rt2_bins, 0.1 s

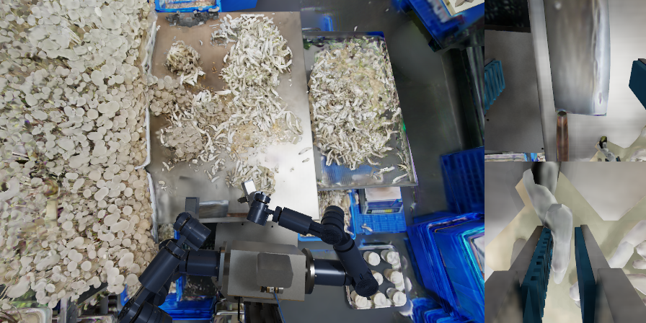R 287 93 26, 0 18 -98, 92 39 7, 13. L 188 315 165, -1 2 -100, 100 7 -1, 71. Camera 290 123 1242, 15 1 -99, 8 -100 1

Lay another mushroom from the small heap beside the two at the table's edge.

0 128 128 128 128 128 128 231 128 128 128 128 128 128 61
